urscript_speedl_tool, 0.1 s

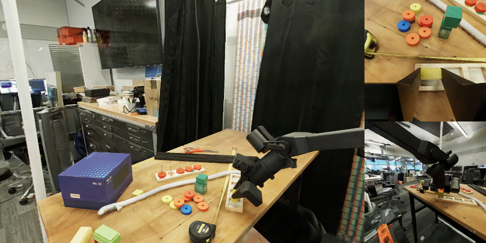R 159 390 550, -61 76 21, 32 -1 95, 29. Camera 439, -1 25 97, 100 4 0

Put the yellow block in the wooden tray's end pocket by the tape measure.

speedl(in_tool([-0.010, 0.005, 0.009, 0.00, 0.00, 0.00]), a=5)
rq_move(185)
